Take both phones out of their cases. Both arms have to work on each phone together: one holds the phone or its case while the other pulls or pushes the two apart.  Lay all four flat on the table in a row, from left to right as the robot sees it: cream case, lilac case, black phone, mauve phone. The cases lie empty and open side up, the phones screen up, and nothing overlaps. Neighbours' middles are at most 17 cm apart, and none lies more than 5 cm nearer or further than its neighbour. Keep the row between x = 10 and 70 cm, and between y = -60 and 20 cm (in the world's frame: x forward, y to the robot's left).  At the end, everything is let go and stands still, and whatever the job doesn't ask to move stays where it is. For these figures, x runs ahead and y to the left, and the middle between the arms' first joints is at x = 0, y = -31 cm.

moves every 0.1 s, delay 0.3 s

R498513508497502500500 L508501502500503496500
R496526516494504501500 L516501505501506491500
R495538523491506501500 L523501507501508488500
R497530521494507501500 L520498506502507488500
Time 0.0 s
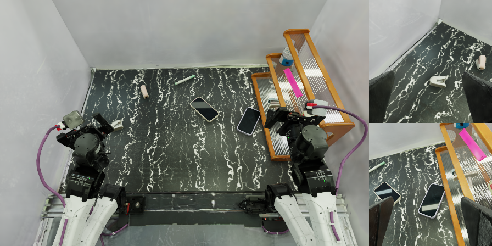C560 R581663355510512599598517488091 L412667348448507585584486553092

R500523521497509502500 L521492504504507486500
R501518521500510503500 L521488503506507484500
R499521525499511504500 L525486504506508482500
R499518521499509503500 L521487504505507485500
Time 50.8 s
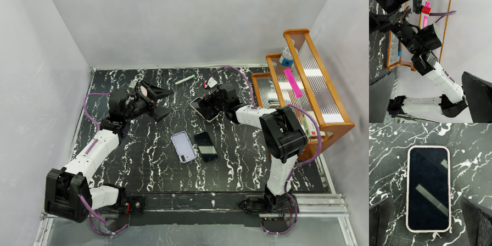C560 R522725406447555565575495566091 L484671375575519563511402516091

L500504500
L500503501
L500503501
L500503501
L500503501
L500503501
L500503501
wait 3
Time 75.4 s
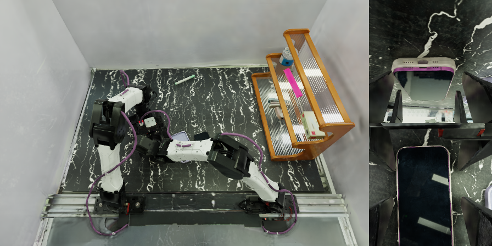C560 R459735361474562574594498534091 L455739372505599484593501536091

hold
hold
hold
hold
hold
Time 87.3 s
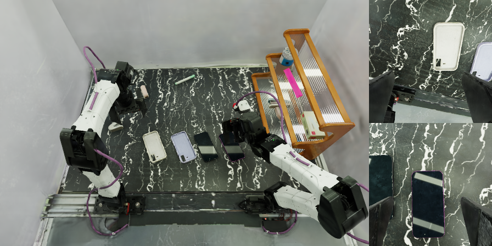C560 R548713365477562575595499530091 L441698371492598518593501537091

done
